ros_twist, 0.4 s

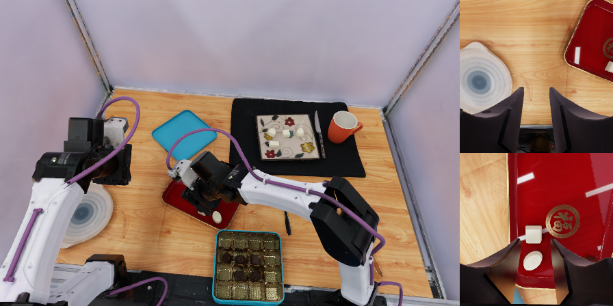R 240 111 60, 18 54 -82, 94 -33 -1, 41. L 239 316 193, 58 0 -81, 0 -100 0, 34. Camera -110 20 847, 56 2 -83, 8 -100 3

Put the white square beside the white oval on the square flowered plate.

right_twist: {linear: {x: 0.002, y: 0.012, z: -0.046}, angular: {x: 0.05, y: -0.03, z: 0.00}}
right_gripper: {position: 0.042}
left_twist: {linear: {x: 0.000, y: 0.000, z: 0.000}, angular: {x: 0.00, y: 0.00, z: 0.00}}
left_gripper: {position: 0.033}
